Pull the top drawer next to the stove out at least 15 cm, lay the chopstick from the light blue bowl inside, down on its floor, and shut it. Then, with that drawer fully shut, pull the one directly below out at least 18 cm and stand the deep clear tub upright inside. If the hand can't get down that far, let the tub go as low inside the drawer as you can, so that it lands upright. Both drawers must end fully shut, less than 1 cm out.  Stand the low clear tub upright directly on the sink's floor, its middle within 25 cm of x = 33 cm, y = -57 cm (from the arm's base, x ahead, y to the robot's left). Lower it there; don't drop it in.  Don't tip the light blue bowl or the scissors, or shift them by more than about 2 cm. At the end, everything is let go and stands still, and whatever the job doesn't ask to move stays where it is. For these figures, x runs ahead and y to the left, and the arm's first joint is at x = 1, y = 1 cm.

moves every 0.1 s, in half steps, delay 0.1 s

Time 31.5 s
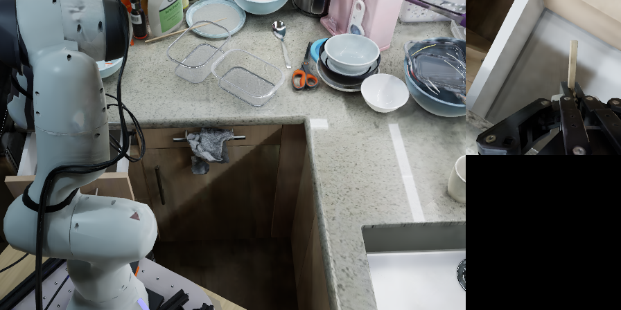C554 R406802470518598488415509449006e437646419

R486554488515514525494
R485550490514512522494
R488544488513512520494
R488534488508508515494
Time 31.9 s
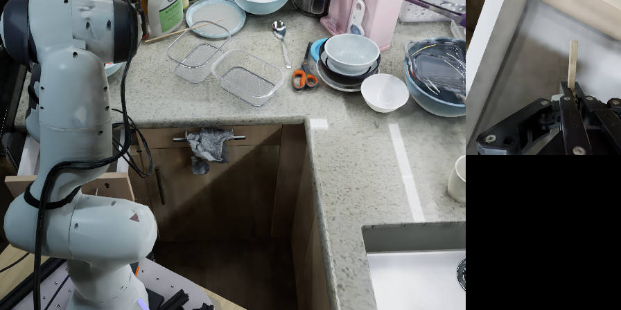C554 R405809469508599493411503454006e439649422

R489528490505506512494
R488526492505504507494
R490526493505502507494
R492528494506502505494
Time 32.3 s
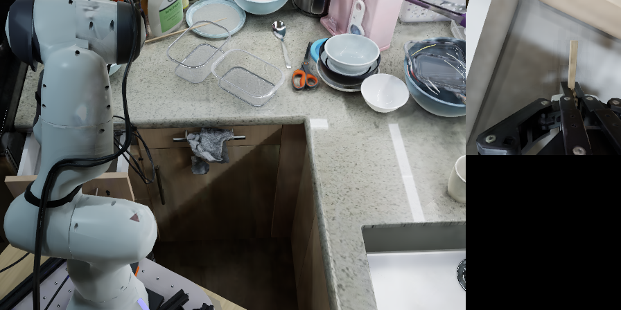C554 R405812469504600494410501456006e440651424

R490530493506502505494
R487528494506502505494
R486522493505500504494
R487516496
